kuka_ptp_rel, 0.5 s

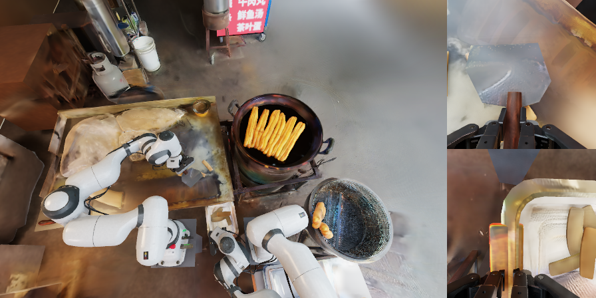R joints 17 -66 141 -160 128 135 -61, -22 -43 25, 13 2 -99, 98 12 13, 12. L joints -88 -76 95 -149 80 104 83, 368 210 206, -11 -6 -99, -67 74 3, 20. Camera -80 -31 1335, 46 -1 -89, -3 -100 0

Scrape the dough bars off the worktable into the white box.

R: GRIP(0.0)
L: PTP_REL {A1 1.93, A2 0.04, A3 0.68, A4 7.37, A5 -1.87, A6 -0.69, A7 3.66}
L: GRIP(0.3)
